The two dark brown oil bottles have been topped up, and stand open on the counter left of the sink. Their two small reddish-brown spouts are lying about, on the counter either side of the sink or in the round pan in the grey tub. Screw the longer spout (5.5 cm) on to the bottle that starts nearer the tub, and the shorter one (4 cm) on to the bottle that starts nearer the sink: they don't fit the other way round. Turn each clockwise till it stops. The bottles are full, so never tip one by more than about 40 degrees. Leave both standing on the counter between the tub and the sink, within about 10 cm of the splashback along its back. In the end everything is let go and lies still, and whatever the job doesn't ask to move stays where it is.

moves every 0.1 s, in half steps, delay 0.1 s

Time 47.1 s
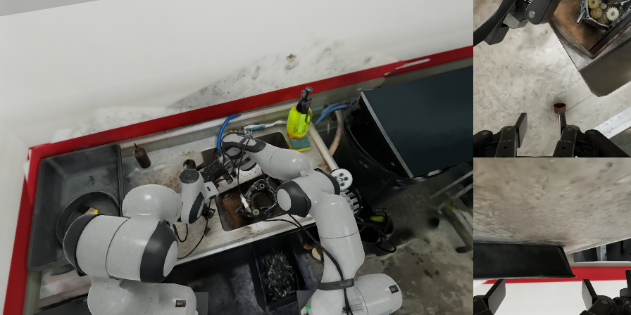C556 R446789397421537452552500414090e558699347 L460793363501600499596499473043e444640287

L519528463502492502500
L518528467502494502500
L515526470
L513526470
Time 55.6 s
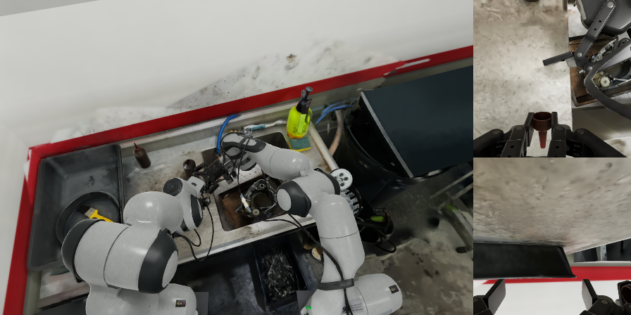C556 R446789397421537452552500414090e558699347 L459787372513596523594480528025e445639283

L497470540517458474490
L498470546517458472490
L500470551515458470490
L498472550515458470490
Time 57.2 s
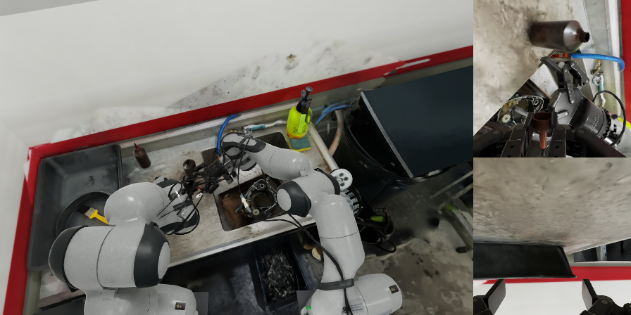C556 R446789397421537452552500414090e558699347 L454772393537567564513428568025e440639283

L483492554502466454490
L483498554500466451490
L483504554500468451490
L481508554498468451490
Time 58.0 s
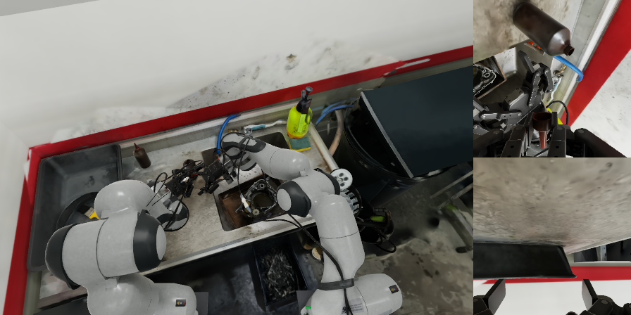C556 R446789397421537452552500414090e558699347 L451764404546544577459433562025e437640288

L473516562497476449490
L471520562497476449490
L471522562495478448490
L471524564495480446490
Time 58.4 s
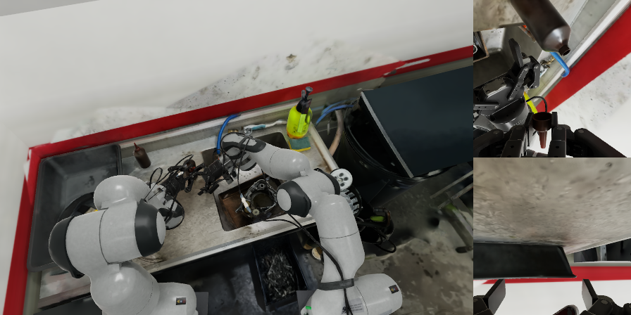C556 R446789397421537452552500414090e558699347 L449762410549530582437447557025e435642294

R521492520500512498500 L474526560494482450490
R542482538500522498500 L472528558496484455490
R559474548500528498500 L475530553494486463490
R563472561500534502500 L475530551494488463490
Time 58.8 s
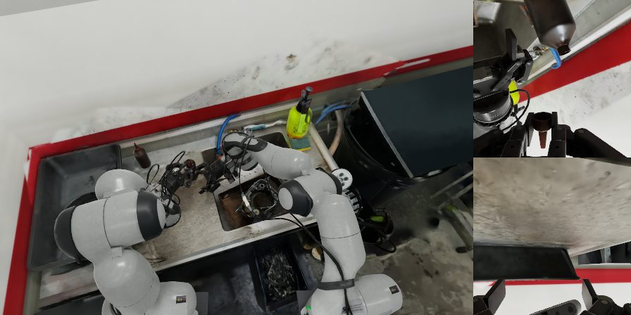C556 R449789401419539456547500412090e559697346 L448761415550518585423466553025e433645302

R559476569500536502500 L475530551494488463490
R547484567500534502500 L476530549496490463490
R526500571499534504500 L475536551496490465490
R509512577499534504500 L475540553496492465490
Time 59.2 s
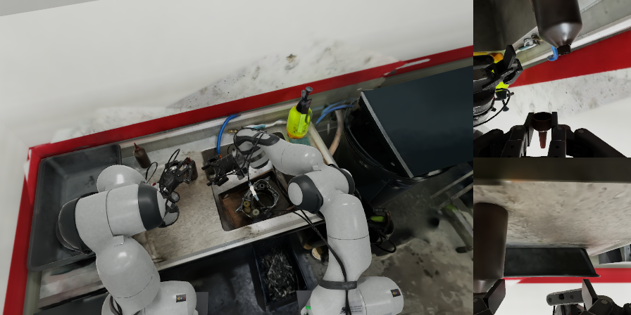C556 R458786411413540471532499405090e566691346 L446760419551509586416481551025e432648308

R497520579499534504500 L477542553494492466490
R490518559499524506500 L482542546494494477490
R483522554499520506500 L482550546494494485490
R477524551499516508500 L482554544496494489490
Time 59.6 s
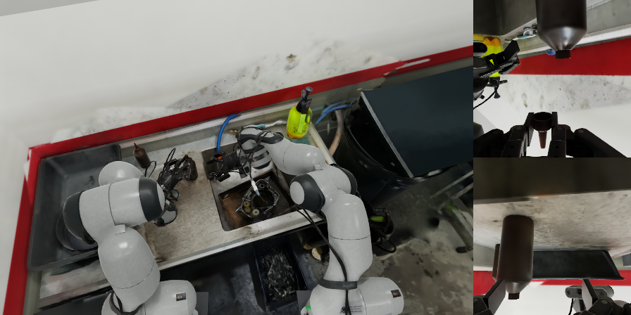C556 R461788420410541483518499402090e567690346 L444761424551503586414494551025e430652315

R475526555501516508500 L482558544497494491490
R473526554501514508500 L483558542497494493490
R471524554501512508500 L483558538497494495490
R471522550501510508500 L484554536497494495490
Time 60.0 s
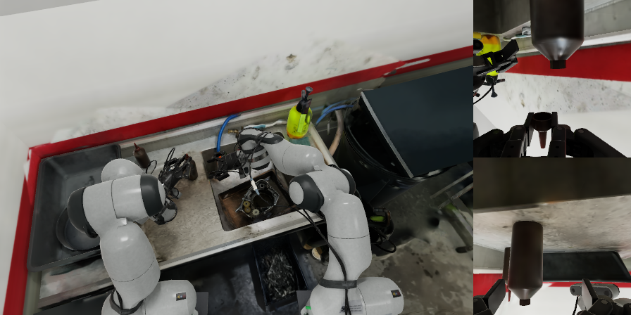C556 R460790424410541488513499401090e566692347 L443764427551501586414497551025e428656319

R472520548501510508500 L484550532497492495490
R470520546501510508500 L485548530497492495490
R470518544501510508500 L487548528497494495490
R471518540501510506500 L487546528497494495490
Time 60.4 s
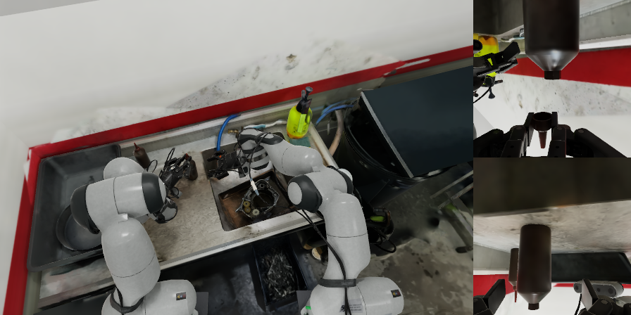C556 R460792427409540491510500401090e566695348 L443767429551501586414498551025e428658322

R474516536499508506500 L486542524496494497490
R475512530499508506500 L488538522496494497490
R477510529499506506500 L489536518496494497490
R477510527499506506500 L489534516496494497490
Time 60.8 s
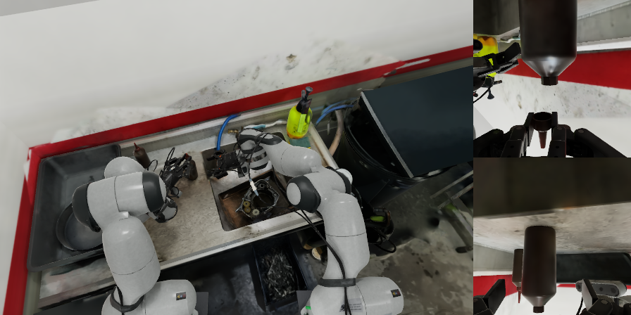C556 R459793429409540492509500400090e565697348 L442768430551500586414498551025e427660324

R478510525499506506500 L489534516496494497490
R478510523499506506500 L489534516496494497490
R480508523499504504500 L491532515496496497490
R488502524 L496526511
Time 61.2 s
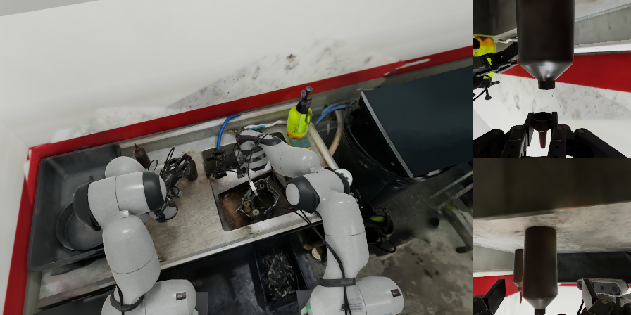C556 R457794429408539493507499400090e565699349 L441770431549501587413499549025e427661325

R494494525 L497514508
R501488520 L498502502
R504488511 L500494500
R504490501 L501490496
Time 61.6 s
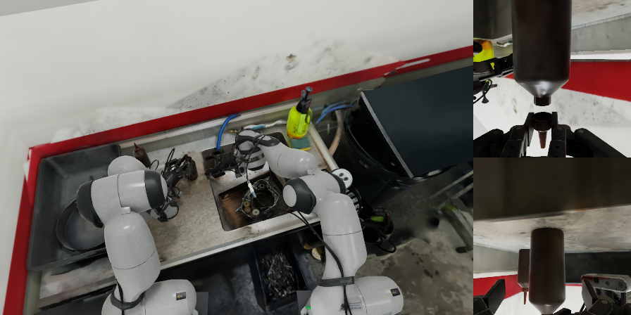C556 R456795432407538494506500400090e563702349 L441774433549501587413500549025e427664327

R503494494 L501492496
R502498490 L501492496
R502498490 L501492496
R504496490 L501492494
R503496492 L501492494
R505496493 L501494494
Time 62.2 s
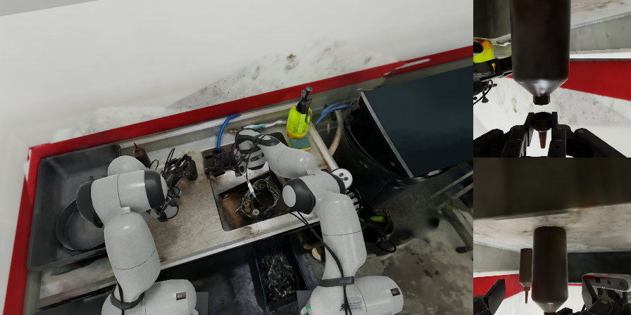C556 R456795433408538495506500400090e563702349 L441773433549501587413500549025e427663327

R505496493 L501496494
R503496494 L501498494
R503496494 L501500494
R503496494 L501502496
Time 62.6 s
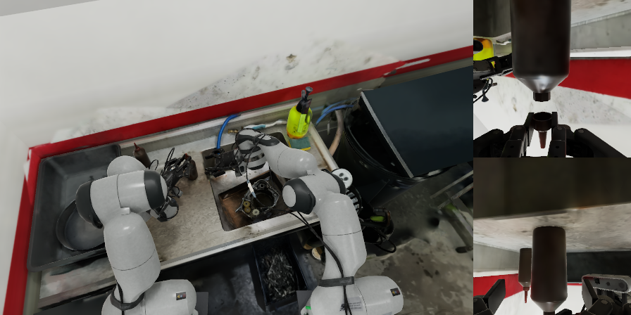C556 R456794432407538494506500400090e563702349 L441772433549501587413500549025e427663327

R503498494
R503498496
hold
hold
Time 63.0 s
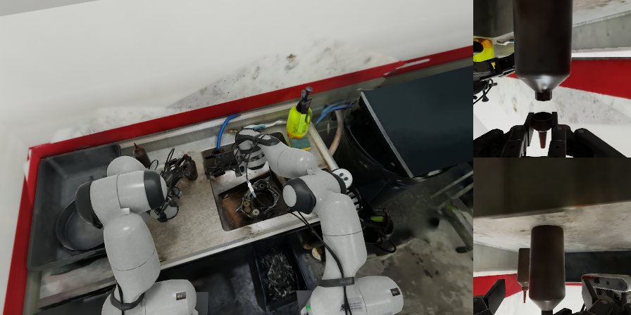C556 R456794432408538494507500400090e563701349 L441772432549501587413501549025e427663326

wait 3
L502512502502500500490
L501520504504500499490
L501524506
L501530506
L501534508
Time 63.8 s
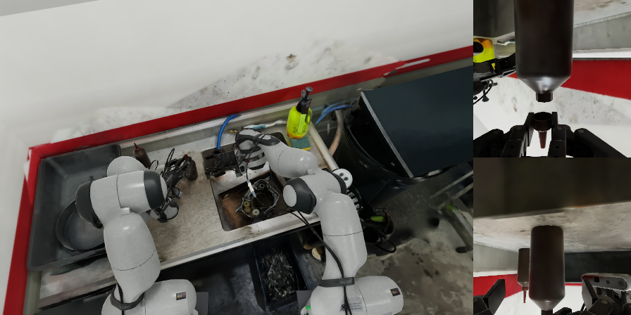C556 R456794432408538494507499400090e563701349 L441773432549501587413501549025e427663327

L500532510
L500532512506500501490
L498532514506500501490
L498530514506498501490
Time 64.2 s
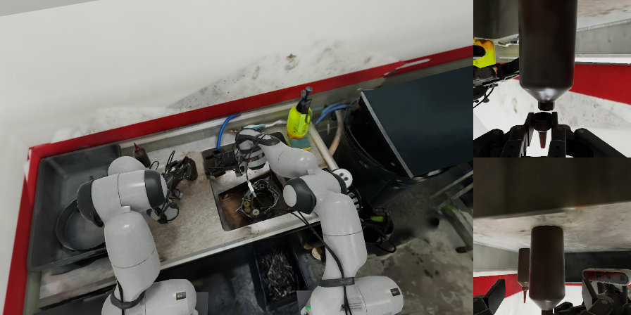C556 R456794432408538494506499400090e563701349 L441776431549501587413502549025e426665328

L498526512506498501490
L500520512506498501490
L500520512506500503490
L498518510506500503490
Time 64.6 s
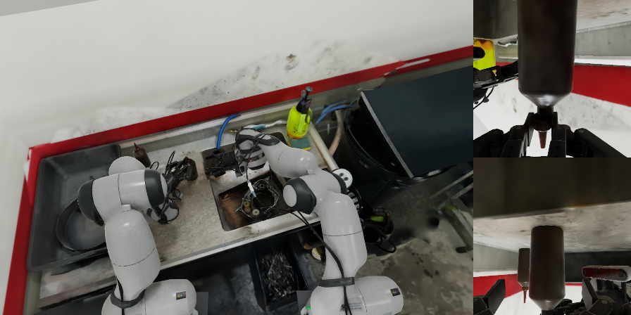C556 R456794432408538494506499400090e563701349 L441777432549500587413503549025e426666330

L498518510506500503490
L498518510
L501518508
L501516506
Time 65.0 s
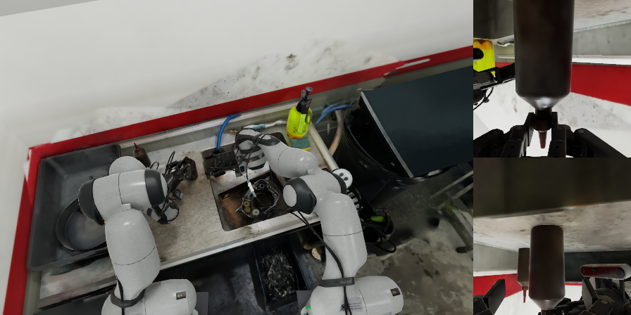C556 R456794432408538494507499400090e563701349 L441778432549499587413501549025e425667330

L501508504
hold
hold
hold
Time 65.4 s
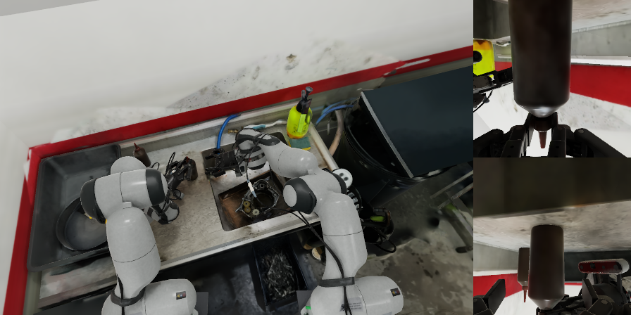C556 R456794432408538494506499400090e563701349 L441779433549497587413500549025e425669332

hold
R484514499 L500502498498498502540
R466524498 L500502498498498502540
R447532499 L500500498498498502540
R435538503 L500496498498500500540
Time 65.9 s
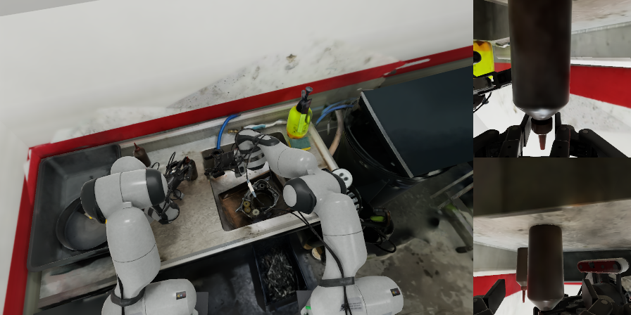C556 R455794430407537493507499400090e563702349 L441780433549498587413500549038e425669332

R426536508 L500490498486500508536
R423532511 L498488498473500514523
R441524514 L502482498475500514511
R448518518 L507468497474502512500
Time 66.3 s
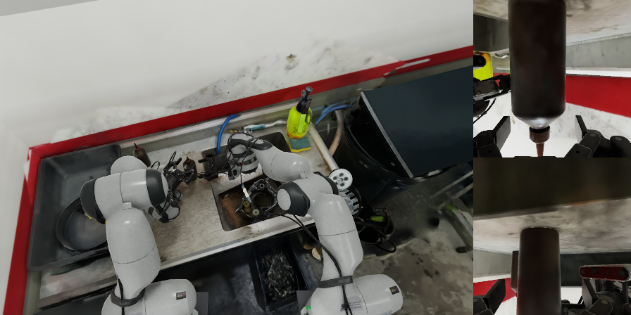C556 R446798429407537493507498400090e558707348 L440783434547508588412499548080e426667331

R455514517 L510468491474502510500
R459512517 L508476487474502510500
R461512514 L509478485476504508500
R470512511 L507478485470504511500
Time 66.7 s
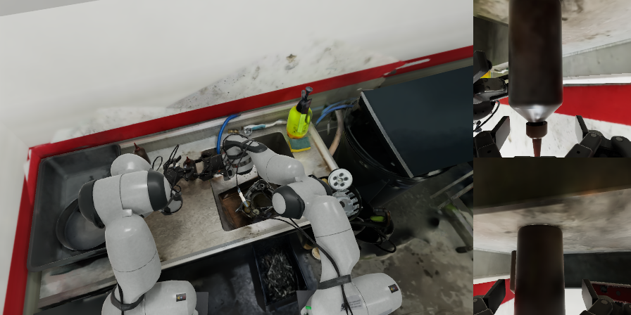C556 R440799429407536493506498400090e555711348 L440781435545522587411498546080e430661325

R478512510 L507480485461506516500
R486512510 L504478489456504519500
R490512510 L505470497454504521500
R490512509 L504470499454504523500
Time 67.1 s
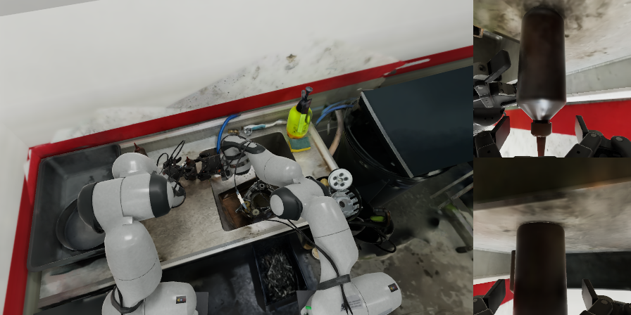C556 R438799430407536494506498400090e553713347 L440782432542543580412499547080e434656320

R490510509 L502474500454504523500
R491510507 L499478504455502525500
R493510503 L497482506455500525500
R498508502 L497486506455500525500
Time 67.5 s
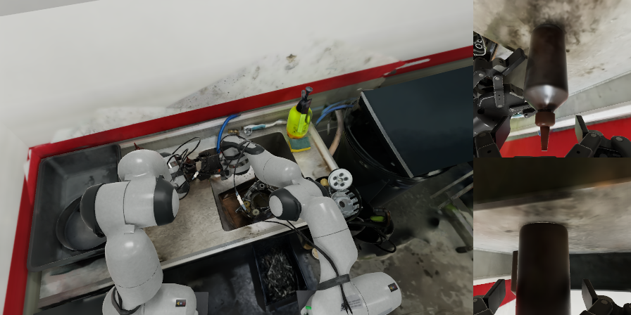C556 R437800430407537494506499400090e553714347 L441780431536567565413500549080e439652315

R500506502 L497486508455498525500
R502502500 L497490506455498525500
L495494503455498525500
R502498498 L491498503453498527500
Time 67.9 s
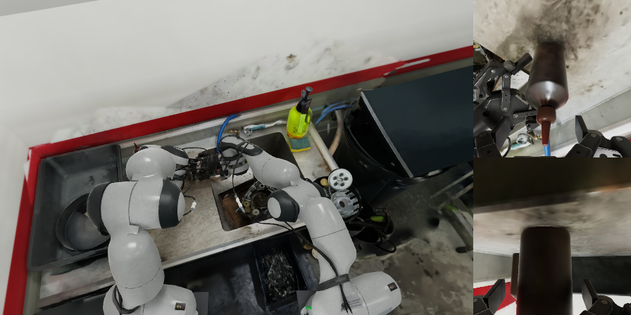C556 R437801431408538494506500400090e552716347 L441779431527585546413500549080e443652315

R502498498 L492500501453498527500
R503498496 L489504502451498528500
R503498496 L487510506451498528500
R503496496 L485514508450498530500
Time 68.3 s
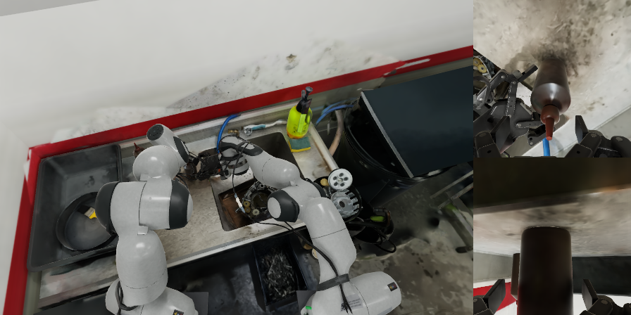C556 R437801431408538494506500400090e552716347 L442778429516596524413502550080e447653316

R503496496 L482516511450498534500
R503498496 L479514515463496528500
R503498496 L477510516478496521500
R503498496 L475506514489496514500
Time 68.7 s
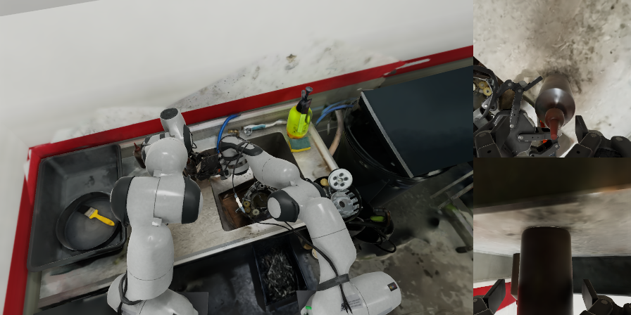C556 R437801431408538494506500400090e552716347 L443780429506600504413503550080e452658321

R503498496 L471502503492498513500
R503498496 L474494498494496511500
R503498496 L476490498494498511500
R503498496 L484492501497498508500
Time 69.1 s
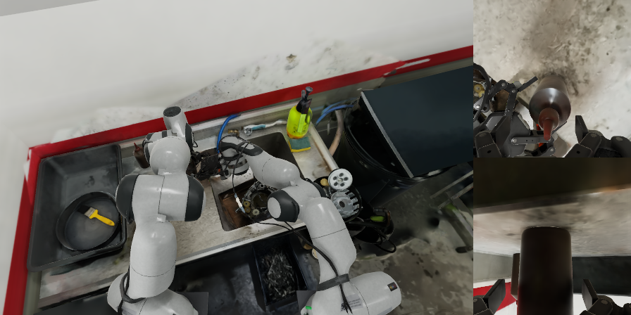C556 R437801431408538494506500400090e552716347 L441781430503600501413502549080e453660324

R503498496 L492496501
R502496498
R502496498 L498506500
R500496498 L500504500
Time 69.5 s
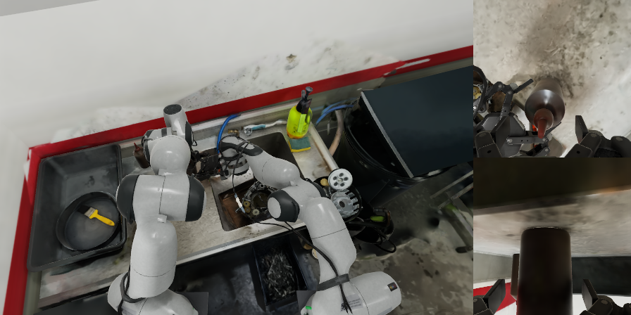C556 R437801431408538494506500400090e552716347 L440780430500600500413500549080e454660323

R500496498
R500496498
R500496498
hold
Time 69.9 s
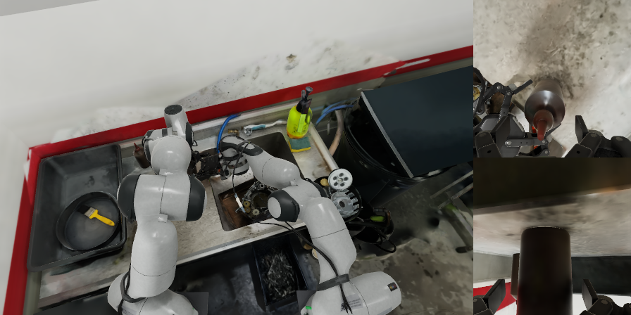C556 R437801431408538494506500400090e552716347 L440781431500600500413500549080e454660324

hold
hold
hold
hold
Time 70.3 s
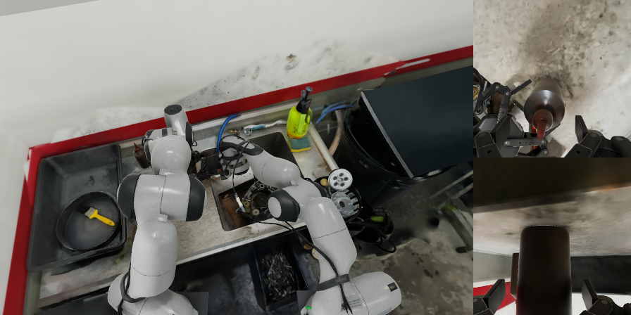C556 R437800431408538494506499400090e552715347 L440781431500600500413500549080e454660324

R498500498 L500500498500500500469
R499500496 L500500498500500500469
L500500498500500500460
L500500498500500500472
